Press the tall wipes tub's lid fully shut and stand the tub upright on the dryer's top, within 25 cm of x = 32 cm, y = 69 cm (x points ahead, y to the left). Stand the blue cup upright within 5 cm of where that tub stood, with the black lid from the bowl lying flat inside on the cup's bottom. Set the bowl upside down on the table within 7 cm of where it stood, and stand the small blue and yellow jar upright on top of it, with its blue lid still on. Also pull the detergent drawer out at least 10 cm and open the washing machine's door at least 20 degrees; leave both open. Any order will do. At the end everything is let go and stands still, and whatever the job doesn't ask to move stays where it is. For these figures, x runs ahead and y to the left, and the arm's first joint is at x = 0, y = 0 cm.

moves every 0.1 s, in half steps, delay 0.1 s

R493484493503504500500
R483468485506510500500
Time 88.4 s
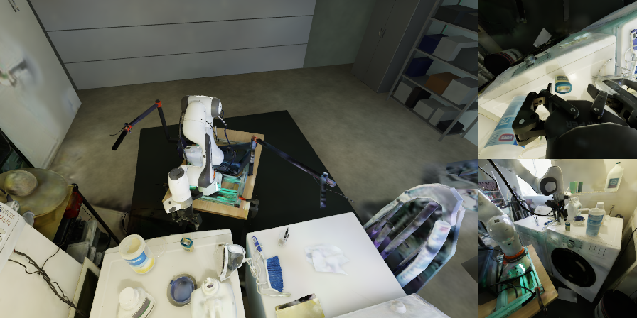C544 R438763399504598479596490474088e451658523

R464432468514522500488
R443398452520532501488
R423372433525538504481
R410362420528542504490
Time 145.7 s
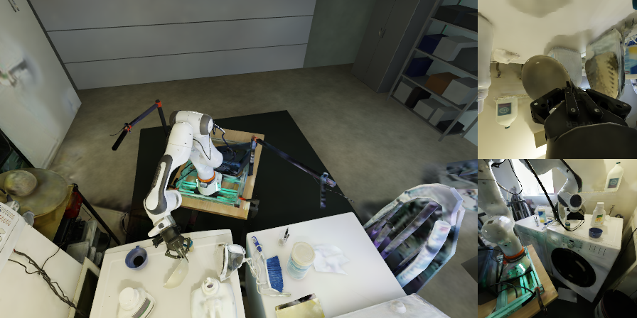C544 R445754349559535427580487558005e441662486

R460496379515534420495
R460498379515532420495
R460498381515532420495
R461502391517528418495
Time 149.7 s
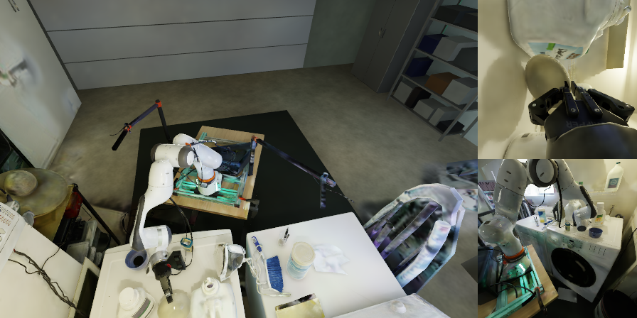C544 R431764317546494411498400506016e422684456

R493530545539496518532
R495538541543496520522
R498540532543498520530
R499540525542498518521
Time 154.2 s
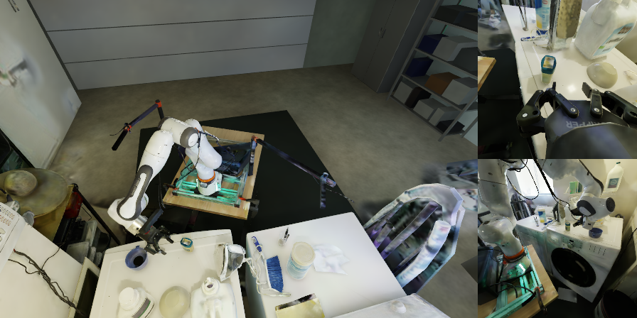C544 R417777382576557469469489405068e427667478

R538514563520510486500
R533508543514506492500
R519498520507506496500
R507492504504504499500
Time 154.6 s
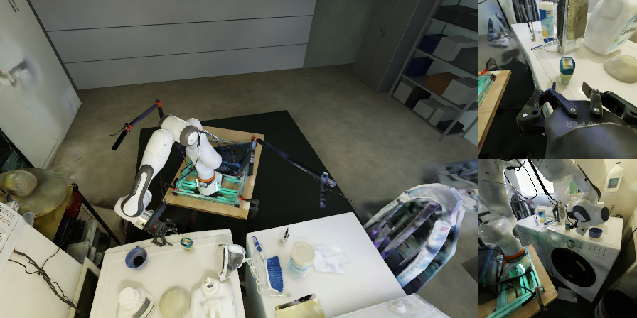C544 R422780391579554471467499406068e427666480

R500490494
R496490490
R495492489
R495494489
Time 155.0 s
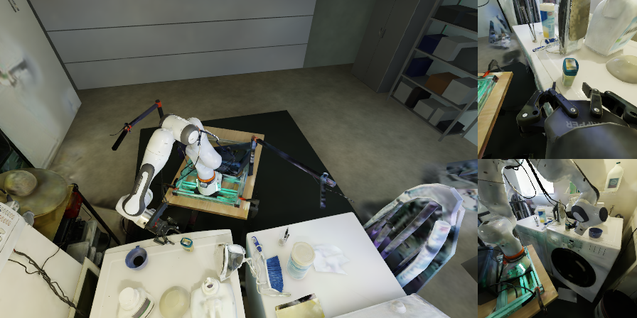C544 R423780393579554472466500406068e428665481

R495494489
R495496489
R496498490
R496500490
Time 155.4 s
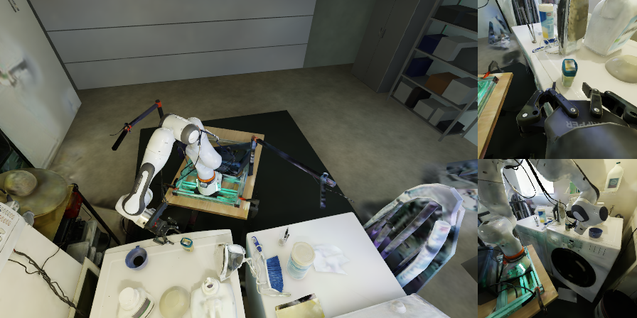C544 R423779392579554471466501406068e428665482

R497502491
R496504493
R497504494
R499504496
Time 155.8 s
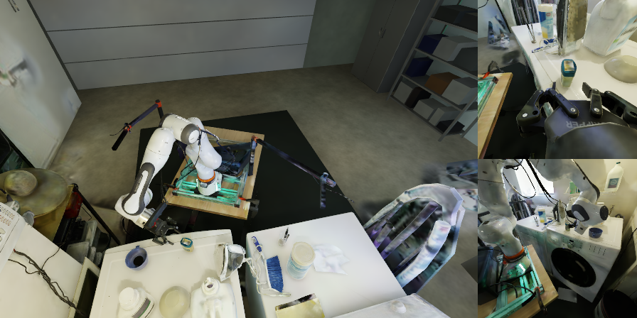C544 R422778392579554471465500406068e428665482

R499506496
R500506497
R500504497
R500504497
R500504497
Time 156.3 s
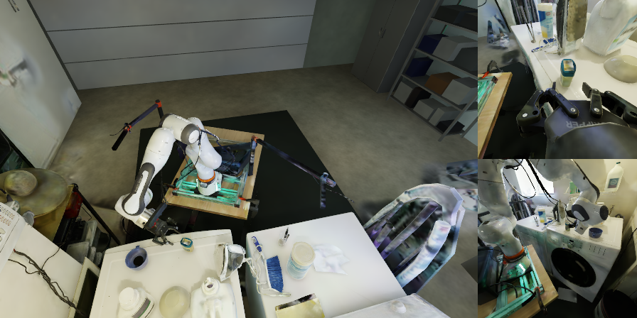C544 R422779391579555471465500406068e428665482

hold
hold
hold
hold
